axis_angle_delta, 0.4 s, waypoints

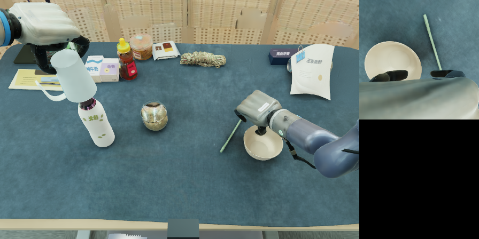R 434 -181 79, -1 0 -100, 76 65 0, 40, tips -14 92 122, -25 126 142, -35 75 101, -46 77 80, -64 76 77. L 409 273 330, 0 0 -100, 77 -63 1, 59, tips 4 84 132, 18 135 147, 28 73 100, 37 82 77, 52 86 66. Camera 3 -3 715, 57 4 -82, 6 -100 -1

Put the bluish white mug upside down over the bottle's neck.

right position: 0.2 -0.1 -1.4; rotation: -0.51 -0.86 -0.08 0.2; gripper: 3.6
left position: -0.1 -0.1 -2.8; gripper: 3.8; thumb: 0.0 0.0 0.0
